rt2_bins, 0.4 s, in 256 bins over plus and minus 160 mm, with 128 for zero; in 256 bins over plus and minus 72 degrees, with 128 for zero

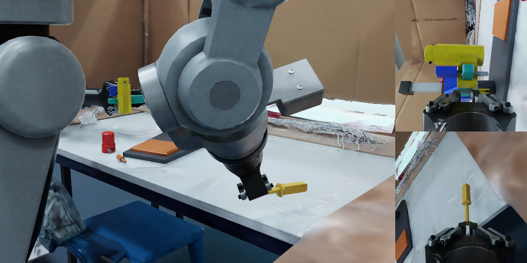R 189 -358 47, 68 31 -66, -33 -68 -66, 7. L 416 140 101, 55 -84 1, 2 0 -100, 20. Camera -270 -672 272, 71 66 -24, 68 -73 1

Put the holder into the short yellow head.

0 154 159 191 80 115 186 255 128 128 128 128 128 128 255
